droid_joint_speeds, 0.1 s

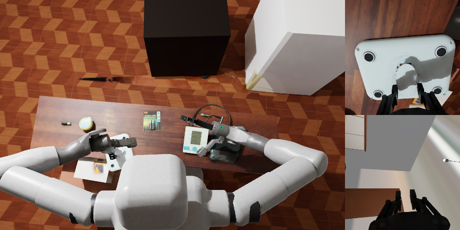R joints 68 62 -120 -100 -47 -2 -62, 351 -71 250, 28 93 22, -31 -13 94, 17. L joints -91 70 129 -128 -43 59 -18, 238 269 41, 1 1 -100, -97 -25 -2, 36. Camera 48 -38 1214, 31 1 -95, -1 -100 -1

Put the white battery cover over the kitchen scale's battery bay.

[0.00, 0.00, 0.00, 0.00, 0.00, 0.00, 0.00, 0.76, 0.04, -0.04, -0.01, 0.04, -0.04, -0.02, 0.05, 0.60]
